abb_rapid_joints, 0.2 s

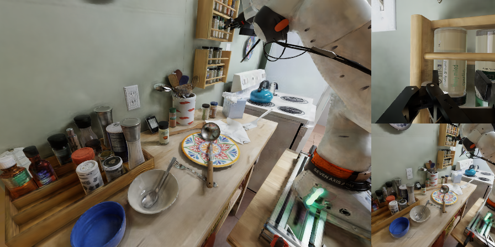R joints 24 41 -85 -83 109 137 -73, 717 -437 561, 92 -28 -27, 29 96 -1, 52. Camera 88 565 407, 63 -63 -46, -69 -72 4
MoveAbsJ [23.8,41.4,-84.5,-83.1,108.6,136.8,-72.7], vmax, fine, tool0;
g_MoveTo 52.4;

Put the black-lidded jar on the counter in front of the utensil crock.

MoveAbsJ [15.9,46.1,-86.2,-71.1,90.4,127.0,-49.7], vmax, fine, tool0;
g_MoveTo 52.5;
